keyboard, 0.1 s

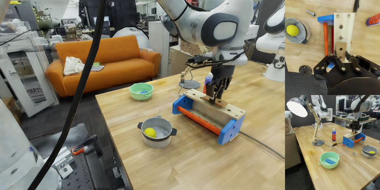R 283 318 498, 0 100 0, 83 0 56, 40. Camera 457, -3 49 87, 100 5 0

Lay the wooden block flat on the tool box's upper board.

> x40
